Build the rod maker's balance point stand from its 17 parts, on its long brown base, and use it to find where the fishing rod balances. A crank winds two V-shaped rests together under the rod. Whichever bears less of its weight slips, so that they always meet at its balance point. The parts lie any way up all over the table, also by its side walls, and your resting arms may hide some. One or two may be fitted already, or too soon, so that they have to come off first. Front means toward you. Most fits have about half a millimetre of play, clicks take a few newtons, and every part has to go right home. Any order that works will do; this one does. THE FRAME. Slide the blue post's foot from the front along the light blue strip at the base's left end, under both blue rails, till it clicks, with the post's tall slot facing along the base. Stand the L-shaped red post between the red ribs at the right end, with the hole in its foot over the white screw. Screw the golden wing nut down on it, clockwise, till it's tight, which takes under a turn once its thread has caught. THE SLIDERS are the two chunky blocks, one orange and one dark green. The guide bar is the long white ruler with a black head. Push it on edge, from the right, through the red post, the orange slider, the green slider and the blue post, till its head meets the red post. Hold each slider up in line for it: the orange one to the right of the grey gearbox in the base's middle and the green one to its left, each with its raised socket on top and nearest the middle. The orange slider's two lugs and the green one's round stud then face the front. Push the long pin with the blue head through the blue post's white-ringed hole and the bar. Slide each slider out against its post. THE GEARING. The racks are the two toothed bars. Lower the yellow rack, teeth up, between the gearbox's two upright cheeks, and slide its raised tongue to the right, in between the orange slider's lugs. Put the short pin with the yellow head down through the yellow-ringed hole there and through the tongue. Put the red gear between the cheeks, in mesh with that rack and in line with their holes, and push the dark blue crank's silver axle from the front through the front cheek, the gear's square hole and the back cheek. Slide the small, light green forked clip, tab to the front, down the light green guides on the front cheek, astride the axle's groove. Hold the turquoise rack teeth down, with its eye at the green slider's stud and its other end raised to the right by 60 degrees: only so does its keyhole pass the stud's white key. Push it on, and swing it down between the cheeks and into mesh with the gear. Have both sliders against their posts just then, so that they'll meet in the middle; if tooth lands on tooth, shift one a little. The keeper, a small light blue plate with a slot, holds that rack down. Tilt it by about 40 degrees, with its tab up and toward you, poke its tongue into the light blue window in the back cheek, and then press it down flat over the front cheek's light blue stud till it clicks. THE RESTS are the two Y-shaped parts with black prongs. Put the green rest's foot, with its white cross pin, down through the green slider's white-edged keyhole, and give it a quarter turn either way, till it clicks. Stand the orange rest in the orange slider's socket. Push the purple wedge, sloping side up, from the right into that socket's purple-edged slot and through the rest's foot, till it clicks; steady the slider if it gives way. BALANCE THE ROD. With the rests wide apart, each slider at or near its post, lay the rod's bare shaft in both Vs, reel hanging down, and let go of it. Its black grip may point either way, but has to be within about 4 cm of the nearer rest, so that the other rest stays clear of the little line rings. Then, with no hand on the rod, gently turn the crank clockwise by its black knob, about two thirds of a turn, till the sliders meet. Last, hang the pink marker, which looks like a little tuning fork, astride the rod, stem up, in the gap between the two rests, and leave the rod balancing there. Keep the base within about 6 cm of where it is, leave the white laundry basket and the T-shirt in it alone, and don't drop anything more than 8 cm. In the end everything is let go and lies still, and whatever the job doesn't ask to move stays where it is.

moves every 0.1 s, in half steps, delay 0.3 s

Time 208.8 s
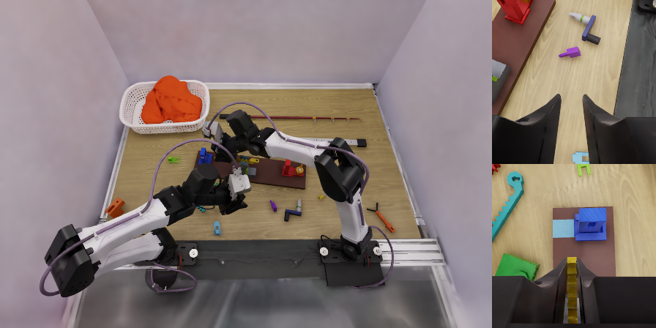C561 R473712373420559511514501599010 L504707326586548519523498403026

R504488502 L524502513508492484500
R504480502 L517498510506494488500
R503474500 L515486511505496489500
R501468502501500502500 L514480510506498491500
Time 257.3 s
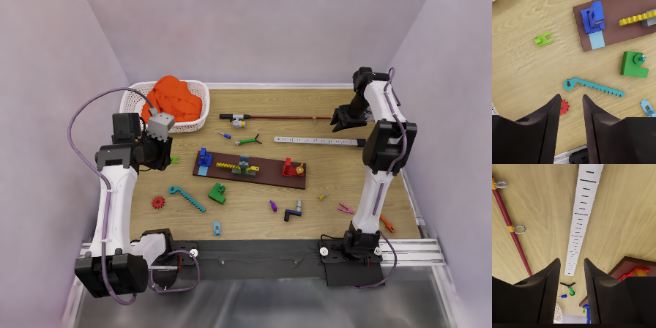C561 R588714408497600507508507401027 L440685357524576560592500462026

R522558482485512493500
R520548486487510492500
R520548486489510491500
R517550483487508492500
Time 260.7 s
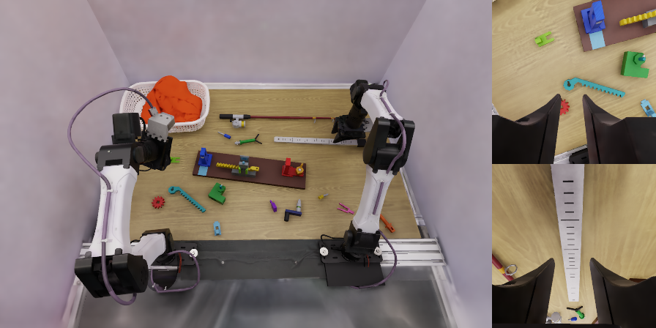C561 R592726406503600500495500400041 L440685357524576560592501462026

R480538500
R480538500
R480540500
R480542497
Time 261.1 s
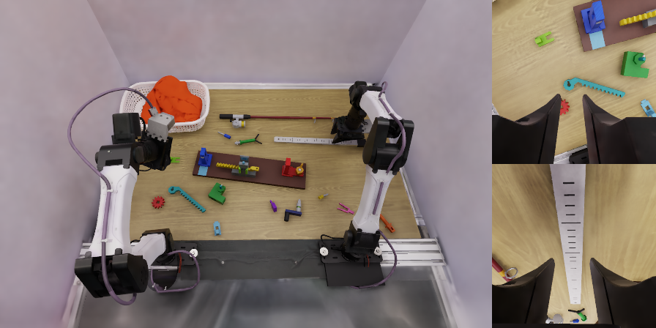C561 R591728406503600501495501400041 L440685357524576560592501462026

R480538497
R482532496
R485528496
R487526495
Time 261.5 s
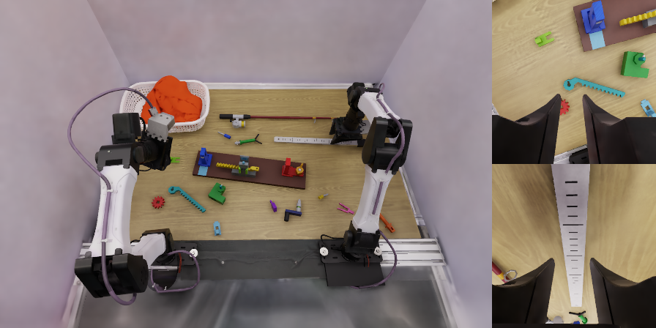C561 R591731407503600501495501400041 L440685357524576560592501462026

R485526493
R488522494
R490514497
R497504500
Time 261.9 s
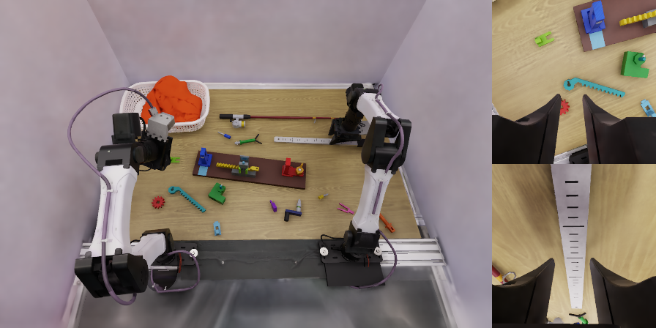C561 R590732407503600501495501400041 L440685357524576560592501462026

hold
hold
hold
hold
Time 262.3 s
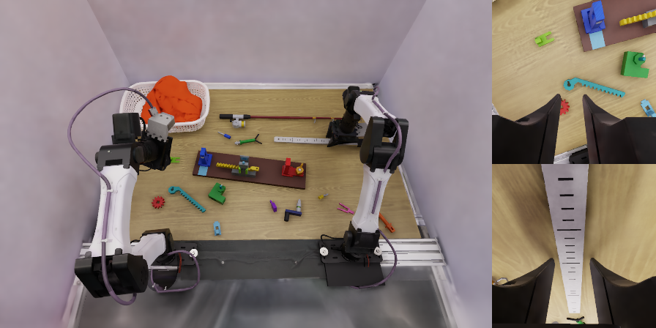C561 R589734406503600500495500400041 L440685357524576560592501462026

R498498501
R498500501
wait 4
R498500501501500502460
R498500501501500502460
R498500501501500502471
R498500501500500500475
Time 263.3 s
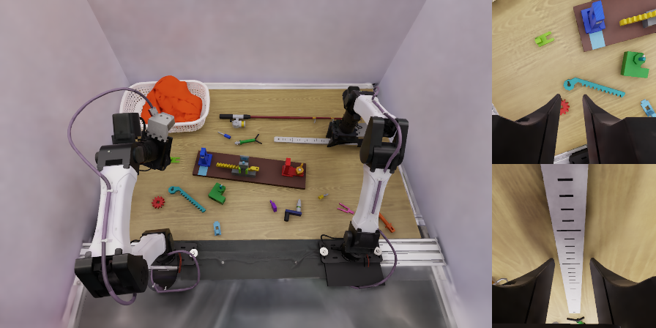C561 R589734406503600500495500400029 L440685357524576560592501462026

R498500501500500500475
R498500501500500500475
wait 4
R498492501
R497484500
R498476501
R498468501
R500468503
R500472503
R500478500
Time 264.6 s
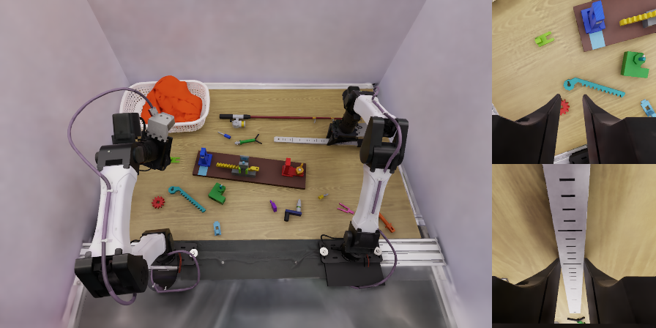C561 R588734406503600500495500400026 L440685357524576560592501462026

R500478500
R498478501
R498478501
R500480503
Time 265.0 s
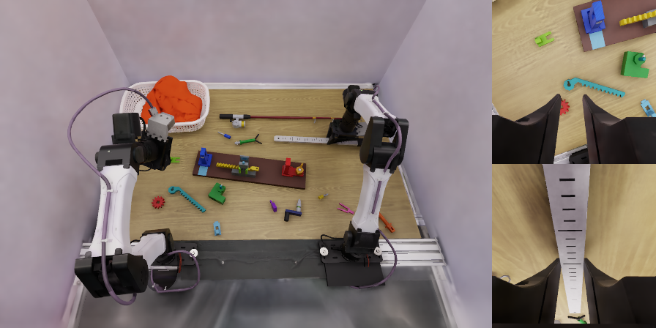C561 R588733407502600500495500400026 L440685357524576560592501462026

R500482503
R500486503
R501490502
R501490502
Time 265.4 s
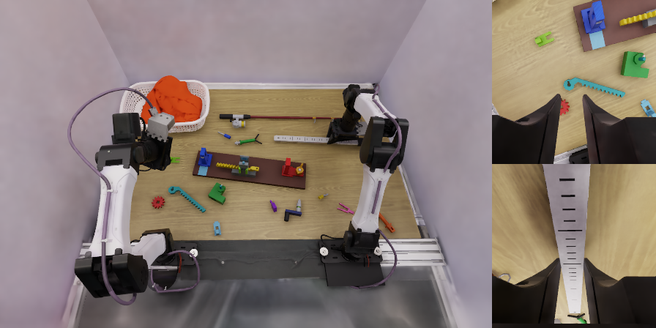C561 R588732407502600499495500400026 L440685357524576560592501462026

R501490504
R500490503
R501490504
R500492503
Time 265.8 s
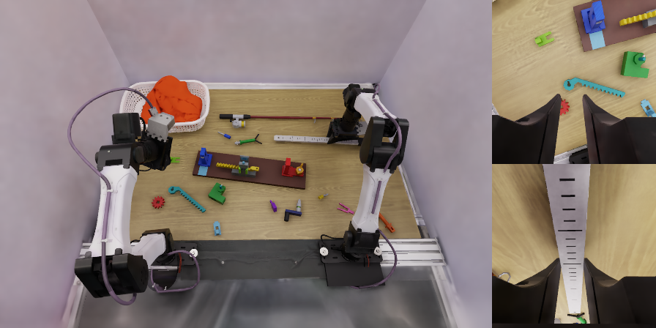C561 R588732406502600499495499400026 L440685357524576560592501462026

R501496502
hold
hold
hold
hold
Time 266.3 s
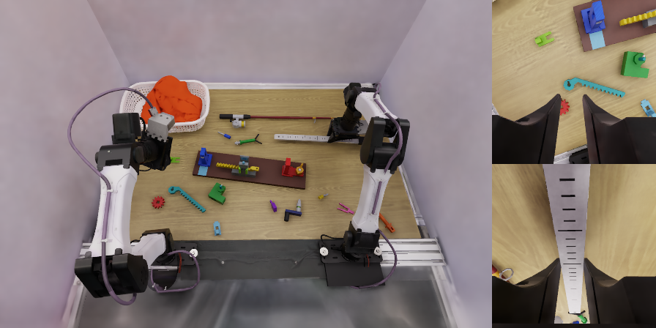C561 R588730407503600500495501400026 L440685357524576560592501462026

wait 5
R496488501501498502490 L504486509500502497500
R493472505502498503490 L510472517502502496500
R480456517512492506490 L523460543505502489500
R469442529520488510490 L537446562508504484500
R461442535525486511490 L543446567509504479500
R456446539528484515490 L553448575510504476500
R454456542530482515490 L558450579513504474500
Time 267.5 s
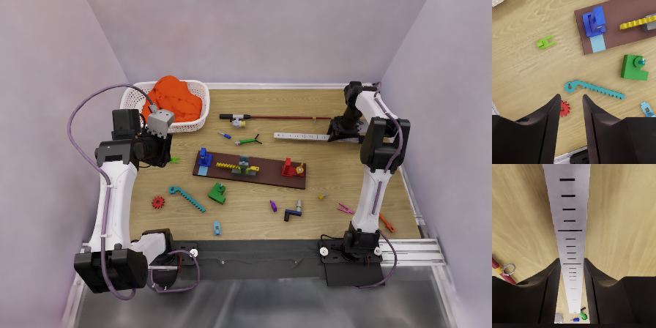C561 R587728407501600502496502400026 L440683360525576560592500462026

R455462547533480516490 L565448584512506472500
R463474541528484512490 L555454567513506476500
R462478537526484513490 L556454568511506475500
R459480536526482513490 L563456568513506474500
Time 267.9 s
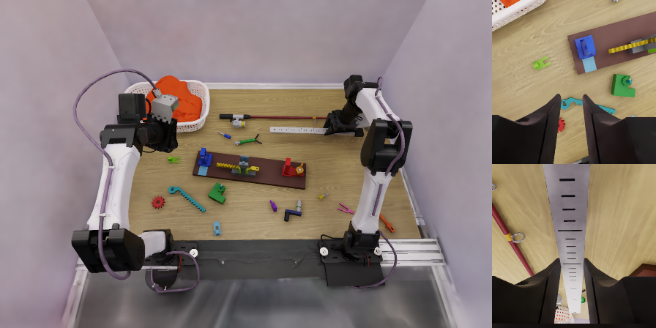C561 R581720412494599514502514401026 L447679371533572561591492460026

R455478537529480514490 L572454577512508472500
R460480533528484512490 L564460565511506475500
R458474535531482512490 L565460564510508473500
R457470536533482511490 L570458563510508473500
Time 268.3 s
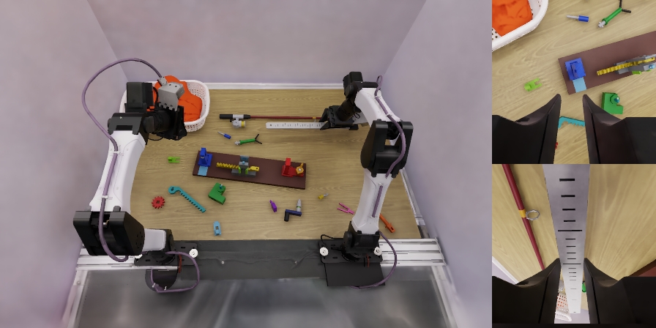C561 R577717415488597522507523403026 L453676379539568562590486459026

R455466540535480514490 L580456571511510470500
R459470536531482512490 L569460559510508476500
R458468535531480512490 L571464555509510474500
R456466531533480511490 L575462557509510474500
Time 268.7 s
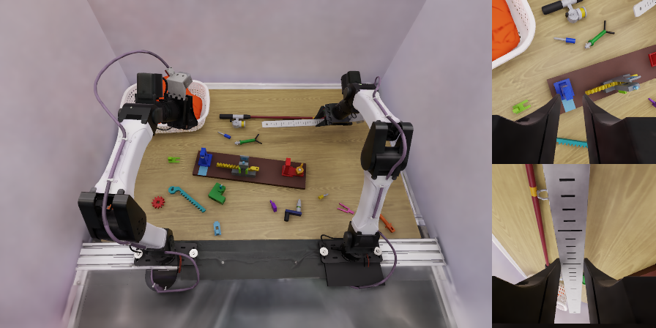C561 R571714418481593531513534407026 L462674390548562562587477456026

R450464530535478512490 L587460563509512471500
R456466529533480511490 L574464553509510474500
R455460530535480512490 L578470548506510474500
R455456530535480512490 L580468546506512474500
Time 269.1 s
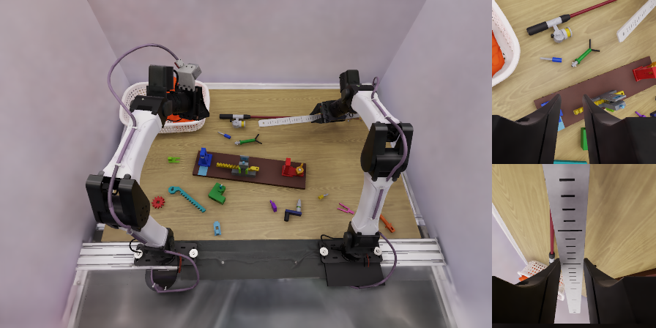C561 R566712420474589539518544412026 L472674398555557561583470453026

R451454528538478512490 L593466554506514471500
R455456527534480510490 L580468544507512475500
R451454525535478512490 L581474538504512475500
R449450522535478512490 L583474534506512474500
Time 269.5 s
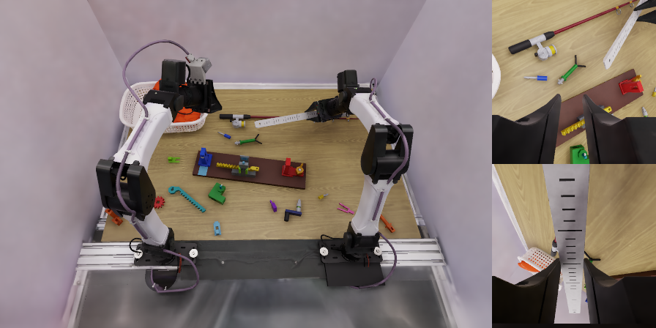C561 R561708421468583545523553419026 L482674404562551559578462450026

R444448518538476512490 L597470539506514471500
R451452518535480512490 L582474532505514477500
R447446516535480512490 L584478528504514478500
R446442514535482512490 L586478527504514475500
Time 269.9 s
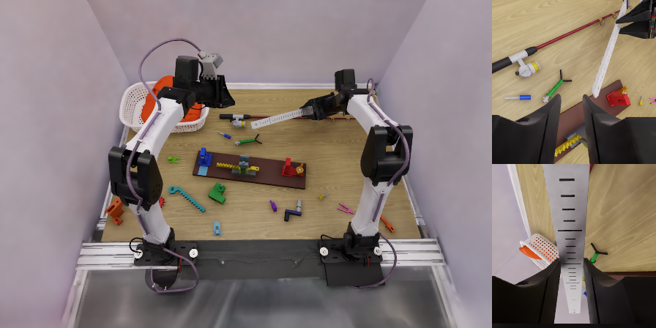C561 R555704422461577550527562426026 L493675410569546556573455448026

R438436510537480511490 L599480528504516475500
R447444508531482510490 L584480521504514478500
R454448511527486507490 L579484518503514480500
R468458513522490507490 L568482513504510482500
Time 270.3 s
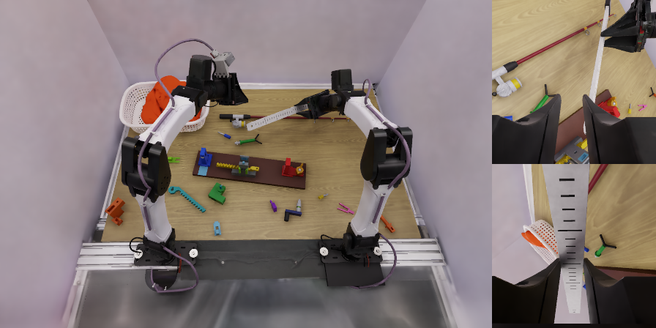C561 R549699421455570555530570435026 L504677414575541552566449445026

R475466513519494506490 L564478514504510482500
R476466515519494506490 L561482510506510484500
R478464513519494506490 L553482509504510485500
R480466514519496506490 L540480508506508488500
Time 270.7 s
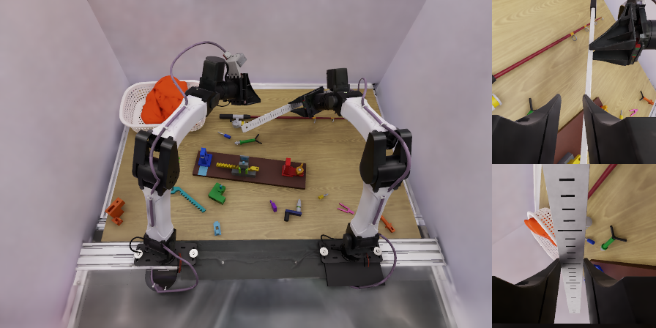C561 R544695420451567556532573440026 L514680416579537548561444444026

R484470516516496506490 L535478507505506489500
R487472516516498506490 L532478507506506491500
R489476515513498505490 L532478507506506491500
R490476517513498505490 L533482506507506493500
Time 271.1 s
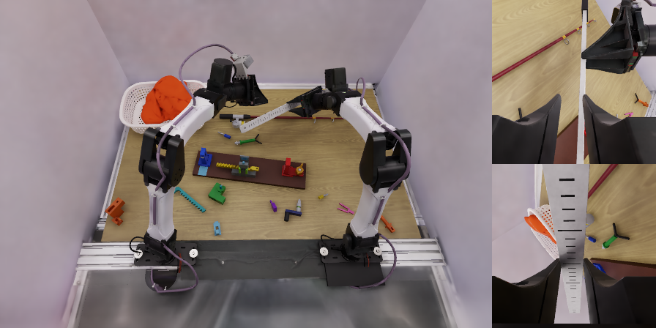C561 R542694420450566556532574441026 L519682416581535547558441443026

R490476517515498504490 L533486506505506494500
R492476516513498505490 L531486505505504494500
R492480513512498504490 L525482507505504494500
R494484509508498504490 L516480506505502494500
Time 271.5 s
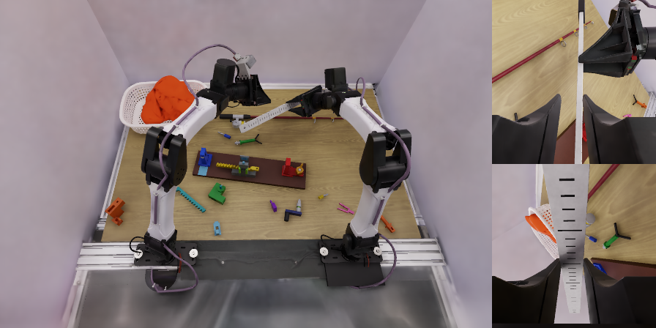C561 R542694420450565557532575442026 L522682416582534546556441442026

R496490505505498504490 L513478508505502494500
R498496501 L510478507505502494500
L510480507507502495500
L509482506505502497500
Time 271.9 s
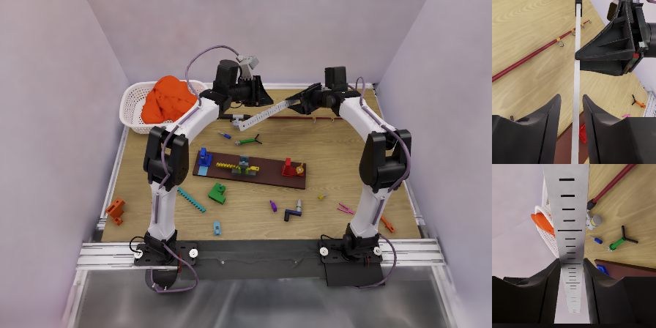C561 R541691422448561560532578447026 L523682416583533545555440442026

R502504499 L508486501
R502504499 L506494498
R503504498 L505500497
R503504498 L502502496
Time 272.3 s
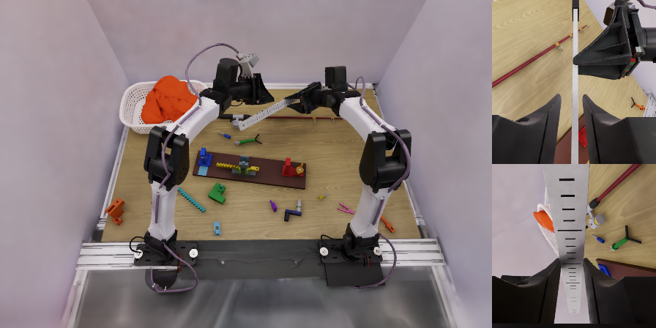C561 R540691422447560560531579448026 L524680418583531546555441440026

R503504498
R502504499
hold
hold
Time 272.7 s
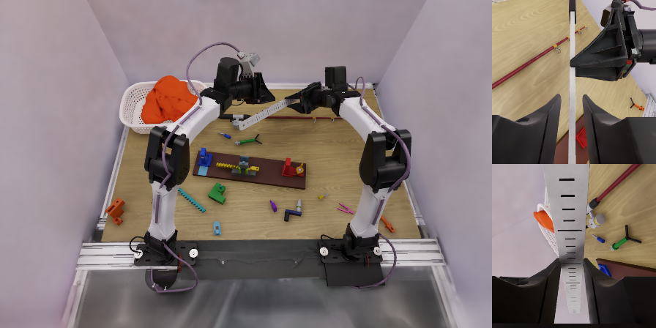C561 R540691422447560560531579447026 L525680417584530545554441440026

L511512502
L521520502499498498500
L522520504
L523520505
L517516510
L512514514501494502500
L512512516501492502500
L508504514503492500500
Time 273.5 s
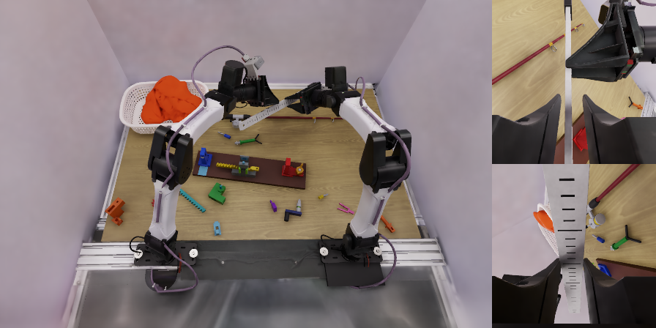C561 R540691422447560560531579447026 L529683416585530543552439440026

L509504513503494500500
L509504513503494500500
L510506515503494500500
L506506513503492500500
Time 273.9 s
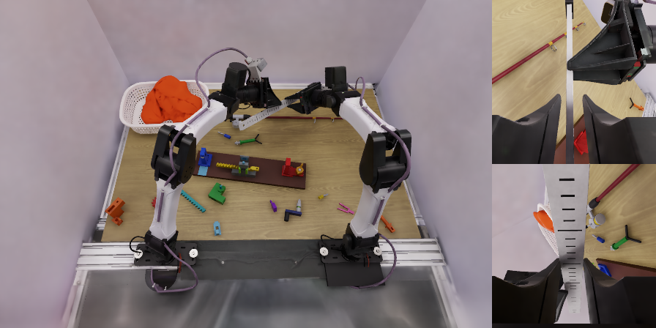C561 R540691422447560560531579447026 L531685417585531543552439440026

L503502510503492500500
L498498511503494500500
L495498511503494500500
L495500511503494500500
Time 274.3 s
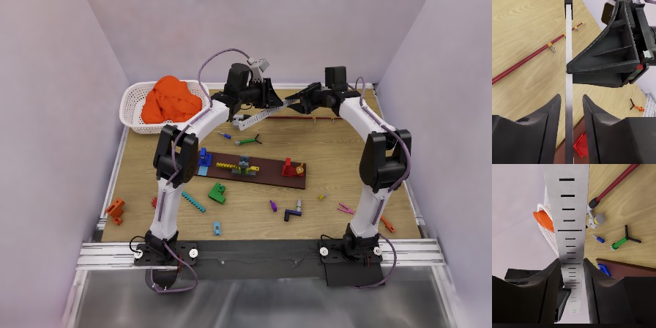C561 R540691422447561560531579447026 L533686417585530543552439440026

L495500511501494502500
L496500508
L496502505
hold
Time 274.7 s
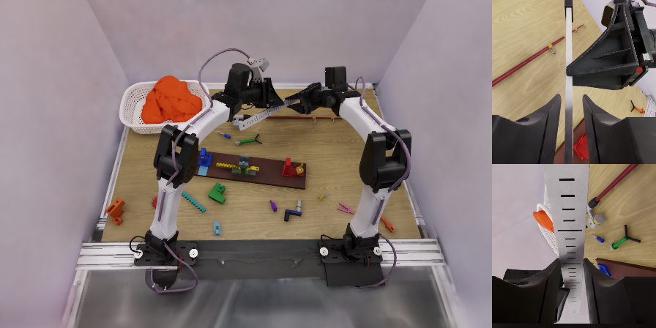C561 R540691422447561559531579447026 L533686418584530544553440440026

hold
hold
hold
hold
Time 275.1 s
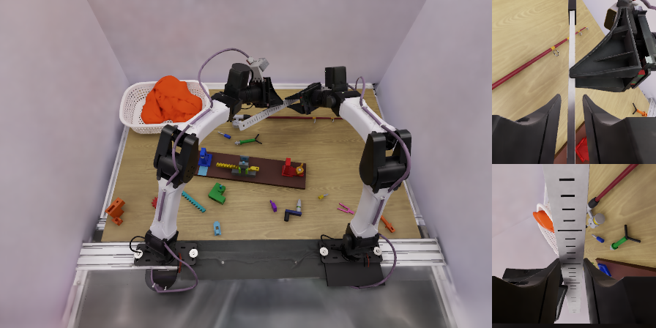C561 R540691422447561559531579447026 L533686419584530546554440441026

L499504498
L499504498
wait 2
L500502497500500500473
L500502497500500500473
L500502497500500500484
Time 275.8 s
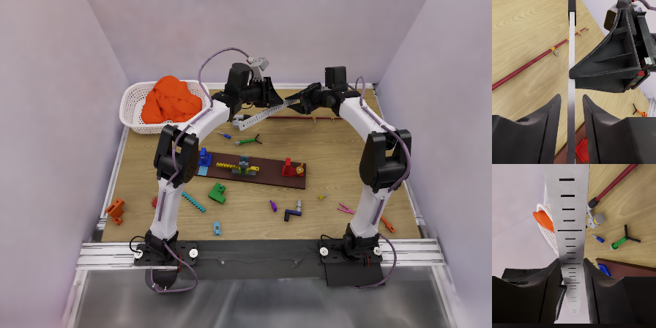C561 R540691422447561559531579447026 L533685419584530546554440441026

L499500498500500500493
L499500498500500500493
L499500498500500500493
hold
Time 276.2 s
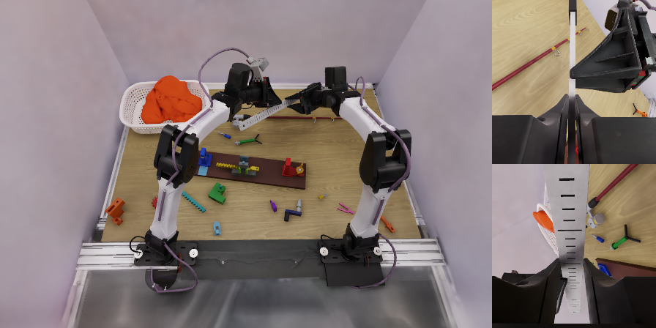C561 R540691422447561559531579447026 L533686419583530546554440441008

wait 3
R500498500499500498518
R500496500499500498518
R500496500499500498517
R500496500
R500494503
R500494503 L500496500
R513488498
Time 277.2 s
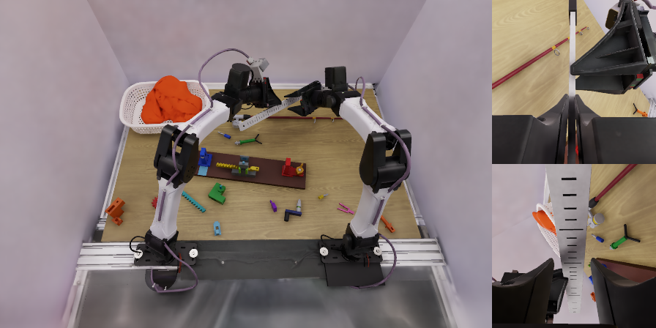C561 R540691422447561559531579447043 L533686419583531546554440441008

R526488491
R546474485499500496500 L502496499
R559454480 L500496500
R555426473506494488500 L500496500
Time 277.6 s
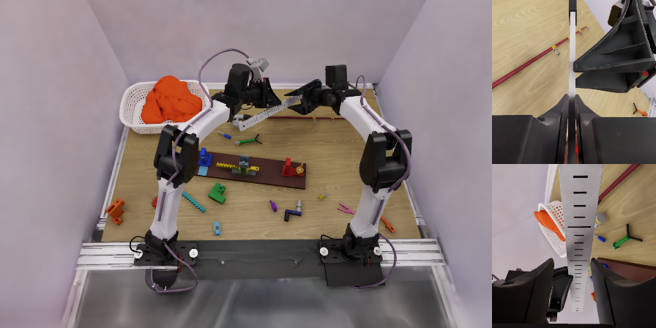C561 R540690422447561559531578446043 L533686419583531546554440441008

R536406467510488483500 L500494500
R514406461509484479500 L500494500
R490422448509482471500 L500494500
R474442440507482465500 L500494500
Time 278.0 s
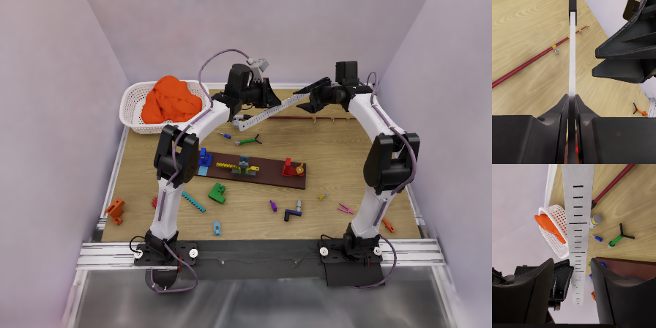C561 R549681421451562561533578447043 L533687419583531546555440442008

R465464441503482466500 L500494500
R454472439505482462500 L500494500
R454476439510482459500 L500494500
R466486448508486463500 L500494500
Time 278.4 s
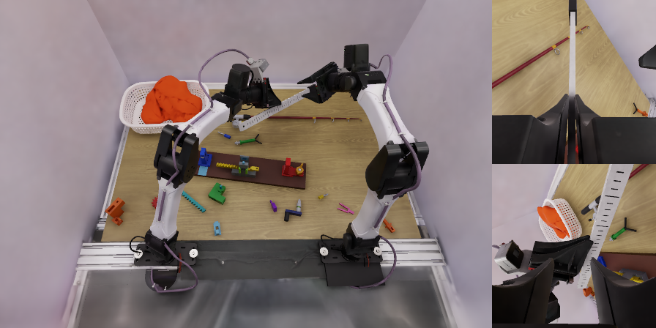C561 R546667415453563561546577456043 L533687419583531546555440442008

R461484445514486461500 L500496500
R461482445517486458500 L500496500
R473490455516490464500 L500496500
R465490451519488462500 L500494500
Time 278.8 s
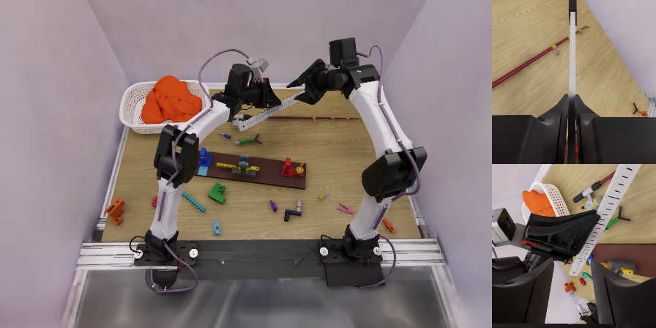C561 R538663408457567560560571463043 L533687419583531546555440442008

R467494450524490461500 L500494500
R478500462518492467500 L500494500
R469508453522490465500 L500494500
R470518455524490461500 L500494500
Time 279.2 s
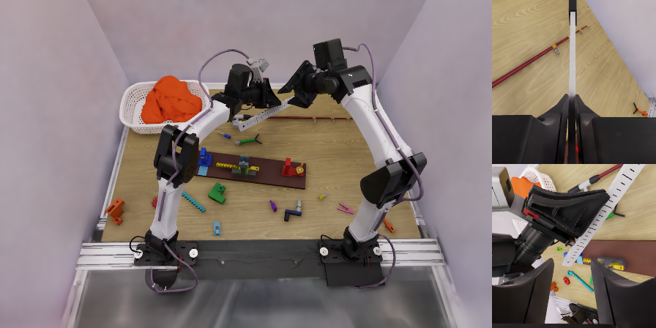C561 R530660399463568563574563475043 L533687419583531546555440442008

R480526468519494464500 L500494500
R466524463524490465500 L500494500
R470524465530492466500 L501494502
R481524474528496470500 L501494502
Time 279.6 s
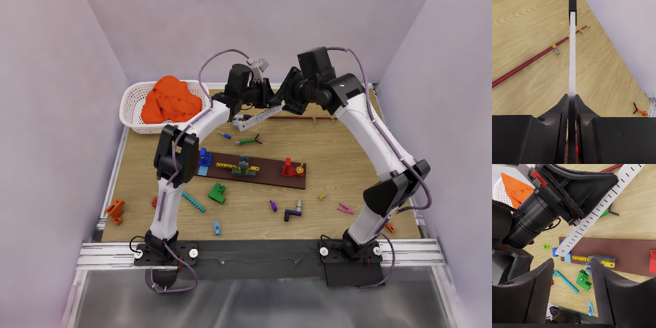C561 R523660389467568566584553487043 L533687419583531546555440442008

R470524465532494472500 L500494500
R472524468536494474500 L500494500
R479530471533496477500 L500496500
R478534466533496477500 L500496500
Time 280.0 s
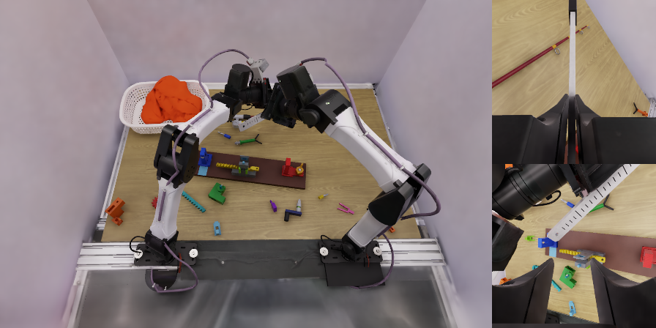C561 R517663381471565570591542498043 L533687419583531546555440442008

R482536468537498479500 L500496500
R483544463537498479500
R485550459538498481500
R492548461537500483500
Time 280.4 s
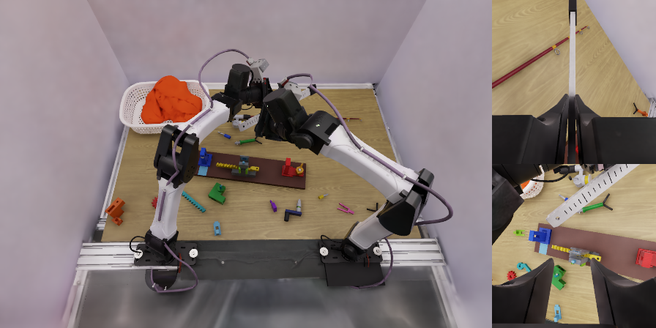C561 R513670372473559576595531509043 L533687419583531546555440441008

R498554462537500486500
R502534479530504491500
R507534478529504492500
R511538477530504494500
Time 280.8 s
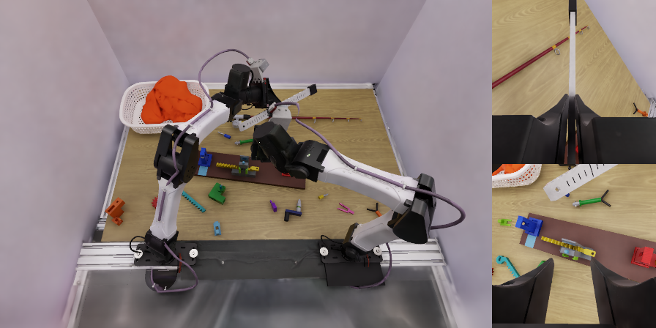C561 R511680362474552581596520518043 L533687419583531546554440441008

R518560463530502491500
R515546472524502493500
R520542476523504494500
R525542477524506495500
